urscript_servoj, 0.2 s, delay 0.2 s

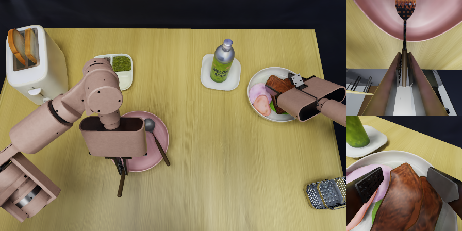R joints -58 56 63 -81 49 49 -16, 669 -317 47, 70 32 -64, 48 -87 9, 82. L joints -140 -97 145 -72 -62 119 -68, 361 168 92, -44 0 -90, 1 -100 0, 10. Camera 261 -3 802, 35 5 -94, 4 -100 -4
servoj([-1.0156, 0.9856, 1.1006, -1.4174, 0.8583, 0.8539, -0.2822]) # right
rq_move(1) # right
servoj([-2.4438, -1.6915, 2.5242, -1.2600, -1.0890, 2.0751, -1.1825]) # left
rq_move(224) # left

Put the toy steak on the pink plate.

servoj([-1.0258, 1.0009, 1.0923, -1.3842, 0.8579, 0.8240, -0.3005]) # right
rq_move(61) # right
servoj([-2.4608, -1.5334, 2.5170, -1.3576, -1.0020, 2.0300, -1.0620]) # left
rq_move(255) # left
